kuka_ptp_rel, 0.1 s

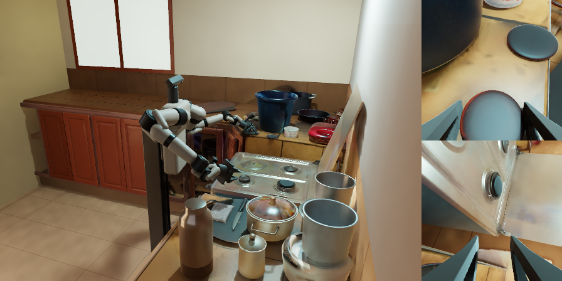R joints -12 105 -27 -111 -20 -44 16, 453 -313 150, 60 69 -42, 40 20 90, 32. L joints 30 48 56 -114 46 43 -23, 441 571 69, 85 14 -51, 16 -99 0, 60. Torso joints 710. Base. Camera 660 -1640 807, -23 91 -34, 97 24 0

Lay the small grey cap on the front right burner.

R: GRIP(32.1)
L: PTP_REL {A1 0.15, A2 0.14, A3 0.99, A4 -1.32, A5 0.46, A6 1.24, A7 0.09}
L: GRIP(19.0)
